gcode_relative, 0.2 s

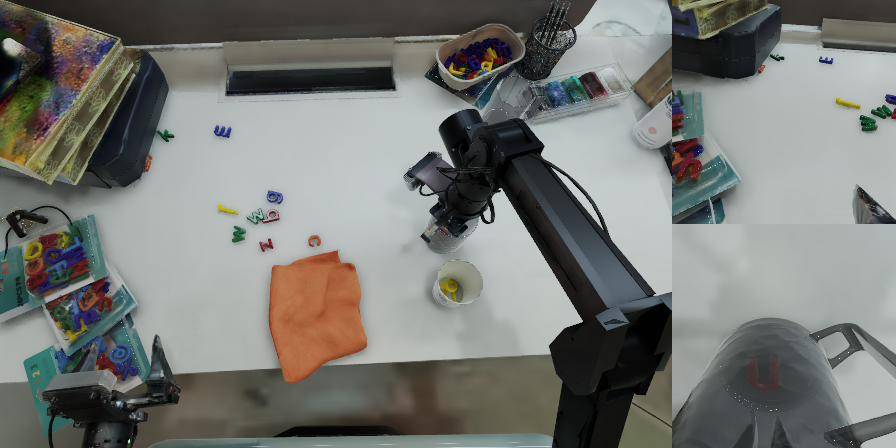R 423 -206 64, 0 0 -100, 61 -79 0, 9. L 241 306 117, 98 3 -20, 3 -100 3, 88. Camera 158 11 755, 37 -3 -93, -6 -100 0

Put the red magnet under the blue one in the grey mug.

T1 G91 G1 X-0.5 Y-0.8 Z1.9 A0.0 B0.0 C0.0 S8.2
